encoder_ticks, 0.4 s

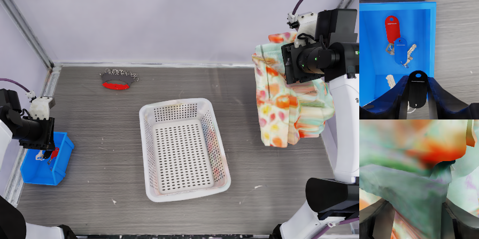R joints -1 104 127 -69 4 -17, 431 -336 328, 68 -8 -73, 15 -96 24, 43. L joints 21 89 71 -53 10 25, 297 407 126, 34 -5 -94, -9 -100 2, 21. Camera -11 -2 841, 49 -1 -87, 0 -100 1
2034,3234,3491,1258,2094,1859,43,2291,3065,2850,1445,2158,2331,21

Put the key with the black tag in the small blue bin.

2034,3234,3491,1258,2094,1859,0,2352,3120,2740,1644,2187,2371,14
